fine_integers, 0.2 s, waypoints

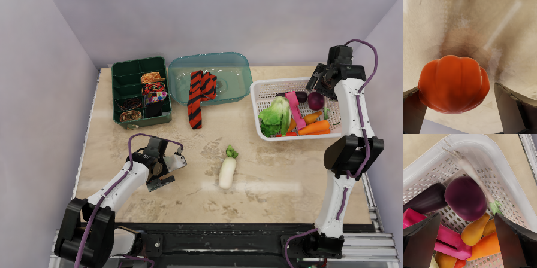R 555 -403 115, 42 -32 -85, -52 -85 7, 76. L 253 271 26, 19 6 -98, -89 -41 -20, 85. Camera 46 52 921, 38 2 -92, 1 -100 -2
55484,-40256,11501,27370,-7369,7478,7582,25268,27137,2649,-25107,16135,-1956,8490

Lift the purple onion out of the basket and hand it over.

55798,-40677,6778,27525,-7325,6947,7532,25469,27011,6481,-25136,16060,-2059,8580
